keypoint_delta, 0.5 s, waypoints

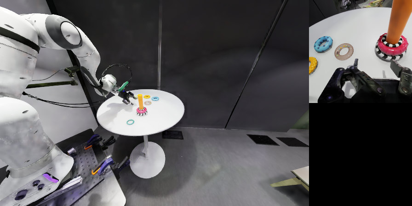R -195 416 774, 80 60 -4, -21 22 -95, 75. Camera 498, 0 49 87, 100 1 0

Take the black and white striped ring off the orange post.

R491491449502498491518470494
